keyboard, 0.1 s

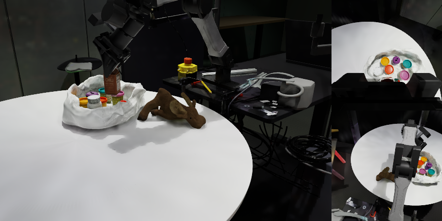R -177 253 956, -65 74 20, 27 -2 96, 40. Camera 414, 0 37 93, 100 0 0

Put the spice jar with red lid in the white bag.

> a2 f12 s2 k1 j1 x40
